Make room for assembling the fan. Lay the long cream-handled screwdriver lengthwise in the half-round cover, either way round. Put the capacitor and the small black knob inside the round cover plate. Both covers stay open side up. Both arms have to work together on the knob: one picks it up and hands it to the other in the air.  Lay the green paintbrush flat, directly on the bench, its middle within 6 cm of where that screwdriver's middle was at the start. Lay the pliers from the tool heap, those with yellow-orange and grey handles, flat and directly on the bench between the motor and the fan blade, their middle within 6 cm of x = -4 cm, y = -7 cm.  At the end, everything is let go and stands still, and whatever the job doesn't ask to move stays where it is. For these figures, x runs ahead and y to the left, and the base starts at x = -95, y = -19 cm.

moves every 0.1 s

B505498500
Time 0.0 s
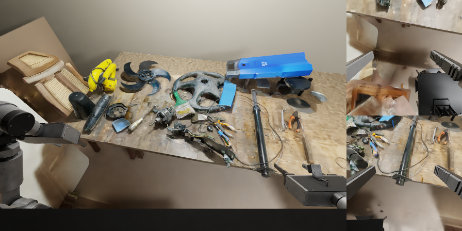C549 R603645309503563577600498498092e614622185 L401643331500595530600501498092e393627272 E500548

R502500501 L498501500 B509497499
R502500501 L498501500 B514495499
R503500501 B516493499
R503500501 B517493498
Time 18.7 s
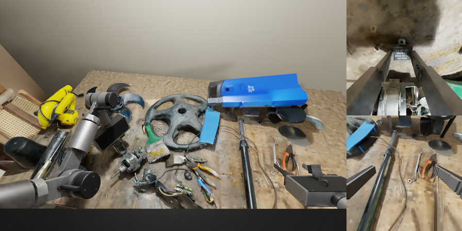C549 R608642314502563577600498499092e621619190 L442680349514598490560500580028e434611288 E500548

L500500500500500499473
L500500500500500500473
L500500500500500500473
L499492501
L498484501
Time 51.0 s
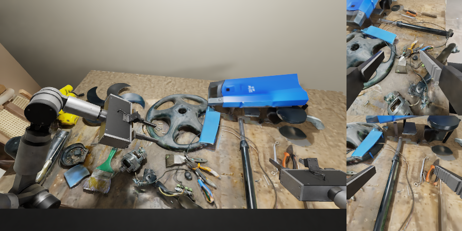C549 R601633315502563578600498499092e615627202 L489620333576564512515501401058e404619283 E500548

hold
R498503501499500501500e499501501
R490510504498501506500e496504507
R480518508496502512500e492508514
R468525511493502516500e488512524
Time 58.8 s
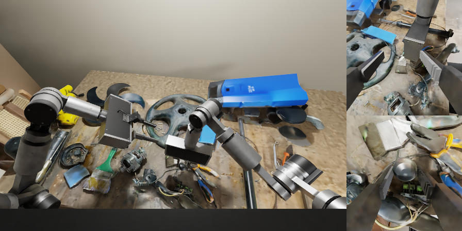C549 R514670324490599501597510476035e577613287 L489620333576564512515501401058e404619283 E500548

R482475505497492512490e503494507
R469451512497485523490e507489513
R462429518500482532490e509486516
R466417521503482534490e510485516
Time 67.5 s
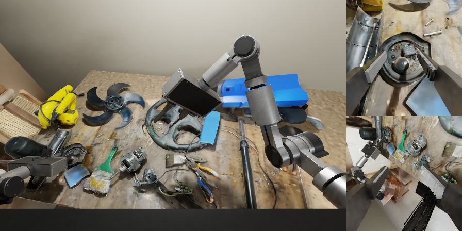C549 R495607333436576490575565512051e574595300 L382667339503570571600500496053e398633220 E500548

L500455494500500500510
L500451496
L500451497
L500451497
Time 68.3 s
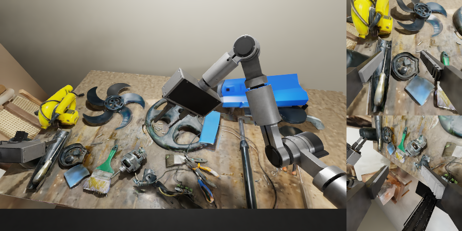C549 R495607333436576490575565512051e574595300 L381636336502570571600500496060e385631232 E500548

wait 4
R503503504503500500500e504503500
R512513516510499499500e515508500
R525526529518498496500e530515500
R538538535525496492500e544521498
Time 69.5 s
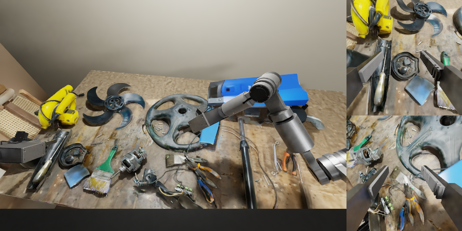C549 R523639348453584528574520565051e609609294 L381636336502570571600500496060e386631232 E500548

R547567470519474483500e565514469
R541566455512474484500e557509468
R535556450508477488500e548504469
R526542455504482492500e537501475
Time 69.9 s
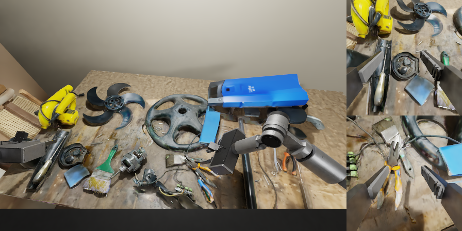C549 R539664330460587527546493588051e631613282 L381636337502570571600500496060e386631232 E500548

R516525470501489495500e521500485
R506509489500496498500e507500494
R501502498
hold
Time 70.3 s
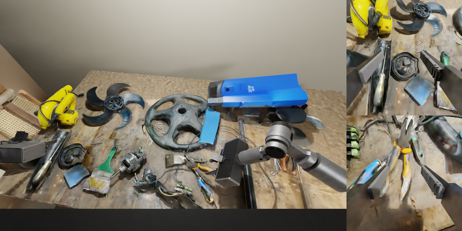C549 R542669324461589525540492591051e635613279 L381636336502570571600500496060e386631232 E500548

hold
hold
R501503502500500500478
R502506503500500500478
R502507503500500500488
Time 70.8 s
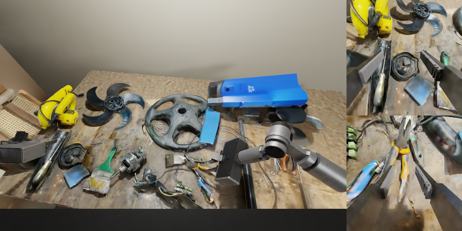C549 R541670325461588525540492591033e636613278 L381636336502570571600500496060e386631232 E500548

R502508503e496509491
R501505501e494510490
R500505500
R499506501
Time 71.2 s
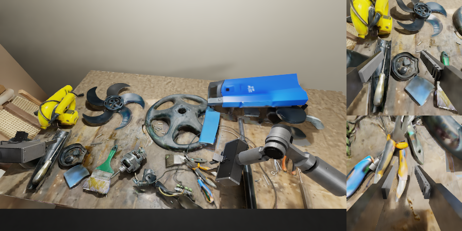C549 R543673326461589525540491591031e635616275 L381636336502570571600500496060e386631232 E500548

R500507501
R500505501
R500504500
R499504500e495507494
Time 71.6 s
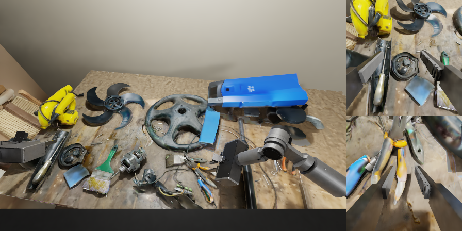C549 R543675327461589525540491591031e635617274 L381636336502570571600500496060e386631232 E500548

R499504501e494507494
R499504500
R500504500
R500504501
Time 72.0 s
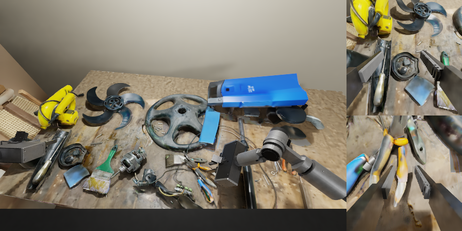C549 R543677327461589525540491591031e633618273 L381636336502570571600500496060e386631232 E500548

R500504501
R500503500
R500502500
R499503500
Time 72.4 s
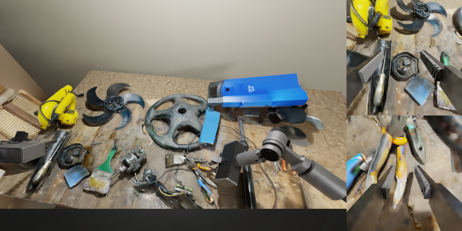C549 R543678327461589526541491591031e633619273 L381636336502570571600500496060e386631232 E500548

R499504500
R500504500
R500503501
R500503501e496505496
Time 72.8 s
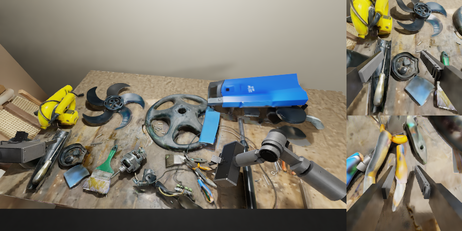C549 R543679327461589525540491591031e633619272 L381636336502570571600500496060e386631232 E500548

R500502500e496505495
R500501499499500500469
R500501500499499500469
R500500500500500500480
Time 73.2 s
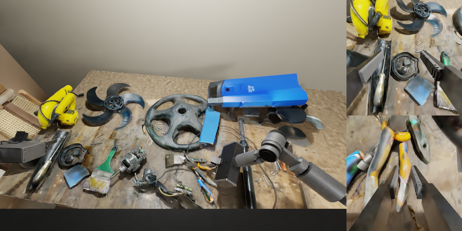C549 R543680327461589524540493591019e632620271 L381636336502570571600500496060e386631232 E500548

R500500500501500500482
R500500500500500500482
R500500500500500500482
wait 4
R500493500
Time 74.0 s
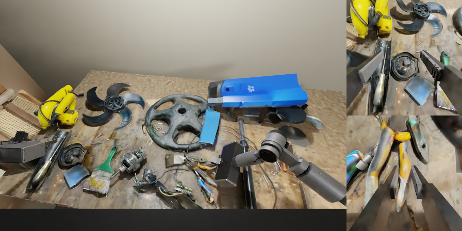C549 R543680327461589525539492592019e632620271 L381636336502570571600500496060e386631232 E500548

R500486500
R498478501
R496472502
R488474507
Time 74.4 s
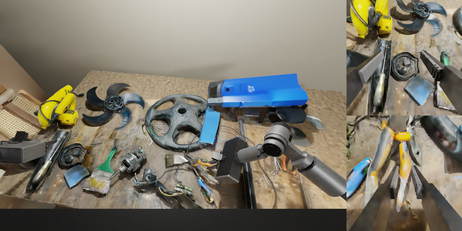C549 R543672327462589525540492591019e632618274 L381636336502570571600500496060e386631232 E500548

R481479511
R476481513
R475481514
R475481513
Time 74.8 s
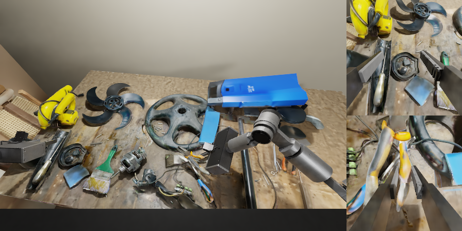C549 R534664332462589525540492591019e623616283 L381636336502570571600500496060e386631232 E500548

R476482513
R476482513
R476482513
R485489507
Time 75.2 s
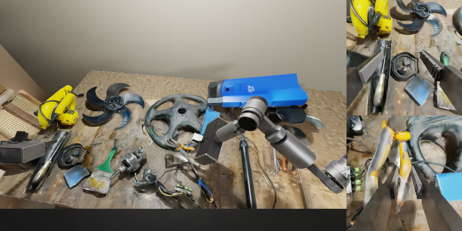C549 R523656338462589525539491591019e613612291 L381636336502570571600500497060e386631232 E500548

R496497502e492503499
Re496505496
hold
hold
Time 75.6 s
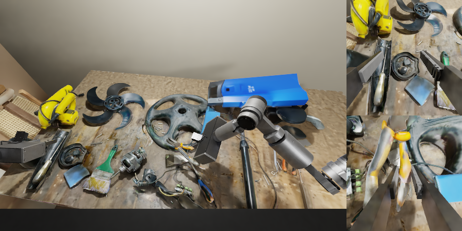C549 R523656338462589525540491591019e610613291 L381636336502570571600500496060e385631232 E500548

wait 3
B502505505
B503509510
B505514514
B506517515
B506518516
